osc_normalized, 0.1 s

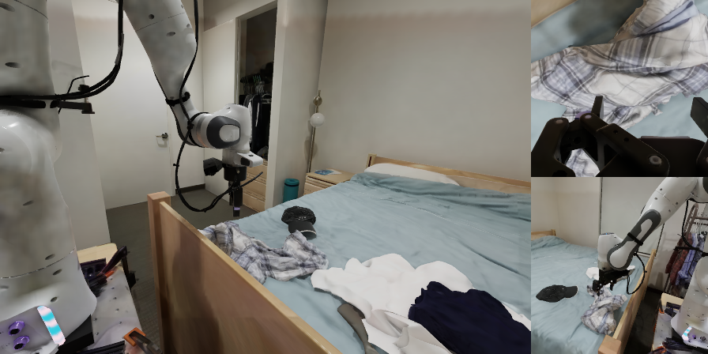R 461 69 281, -1 0 -100, 42 91 0, 88. Camera 82 -503 594, 64 72 -26, 75 -65 6

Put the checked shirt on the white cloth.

[0.001, -0.006, -0.074, -0.003, -0.004, 0.011, -1.00]
